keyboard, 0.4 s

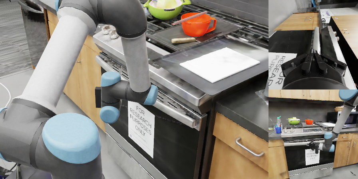R -81 740 1259, 6 9 99, 1 -100 9, 2. Camera 649, 0 52 85, 100 0 0

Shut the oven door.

> a2 r2 s1 z40
